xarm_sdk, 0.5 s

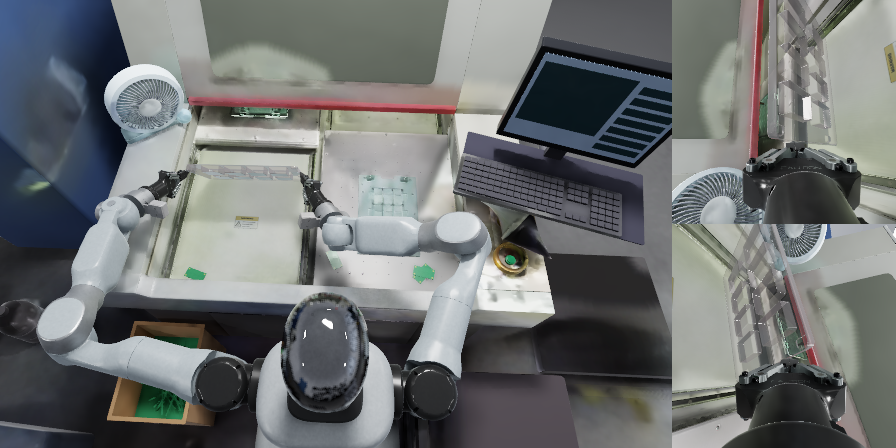R 670 118 198, 86 44 -25, 38 -24 89, 0. L 665 486 200, 84 -33 -43, -45 1 -89, 0. Camera -104 -18 1301, 47 1 -88, 4 -100 1
right.set_servo_cartesian([669.8, 118.3, 198.4, 105.4, -22.1, 111.0])
right.set_gripper_position(0)
left.set_servo_cartesian([665.0, 485.7, 200.0, -115.8, -8.3, -107.3])
left.set_gripper_position(0)

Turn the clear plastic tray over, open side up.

right.set_servo_cartesian([603.1, 120.8, 154.6, 116.7, -25.5, 106.9])
left.set_servo_cartesian([602.4, 480.5, 158.7, -133.7, -13.8, -104.5])
